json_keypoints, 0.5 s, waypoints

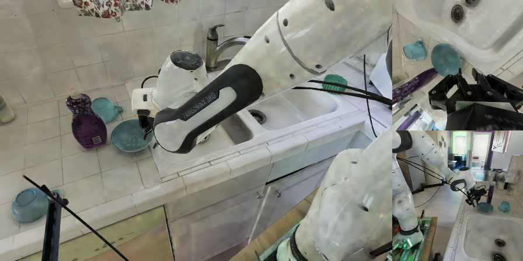R 490 187 83, 36 18 -92, -88 -27 -39, 37. Camera -20 378 659, 58 -41 -71, -58 -81 0
{"arm": {"points": [447.4, 165.4, 192.7, 515.2, 194.6, 93.8, 465.3, 179.4, 71.5]}}

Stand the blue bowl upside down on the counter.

{"arm": {"points": [449.9, 159.1, 195.9, 524.2, 186.1, 101.3, 476.8, 168.4, 76.0]}}
